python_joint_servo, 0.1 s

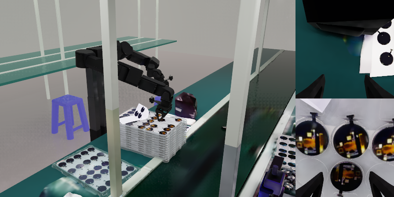R joints -85 9 117 -37 65 16 -83, 590 -153 174, -23 -5 -97, -15 99 -1, 63. L joints 27 -60 -56 129 58 70 -55, 356 317 166, 51 8 -86, 18 -98 1, 56. Camera 1376 -1470 861, -52 78 -34, 83 56 0
right.servo_j([-1.484, 0.156, 2.048, -0.644, 1.126, 0.286, -1.445])
right.gripper.move(0.063)
left.servo_j([0.479, -1.052, -0.972, 2.250, 1.018, 1.221, -0.967])
left.gripper.move(0.056)

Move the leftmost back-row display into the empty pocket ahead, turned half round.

right.servo_j([-1.490, 0.158, 2.047, -0.650, 1.125, 0.289, -1.449])
right.gripper.move(0.064)
left.gripper.move(0.057)
